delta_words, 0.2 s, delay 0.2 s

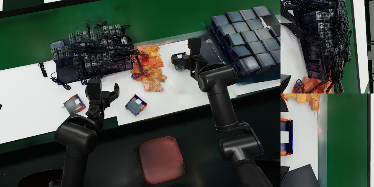R 217 833 568, -18 62 76, 97 0 24, 94. L -163 786 378, 2 50 87, 100 1 -3, 94. Camera 885, 0 92 38, 100 0 0

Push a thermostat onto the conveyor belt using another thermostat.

R tipaway 0 close 1 L left 104 down 18 near 25 tipnear 3 ccw 24 tipright 2
